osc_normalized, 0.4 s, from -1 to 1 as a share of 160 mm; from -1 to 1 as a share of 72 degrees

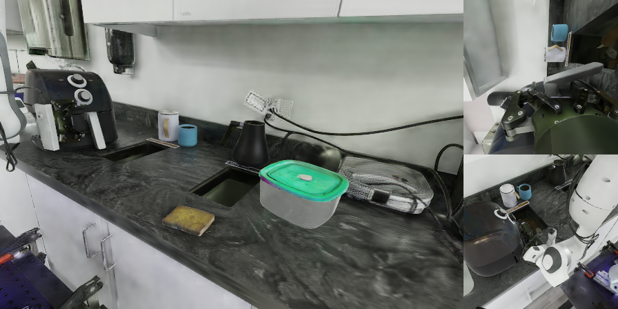R 489 305 129, 100 -6 0, 0 0 -100, 88. Camera 6 -535 336, 83 43 -35, 48 -87 8

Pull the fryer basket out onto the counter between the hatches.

[0.054, -0.003, 0.000, 0.000, 0.000, 0.000, -1.00]
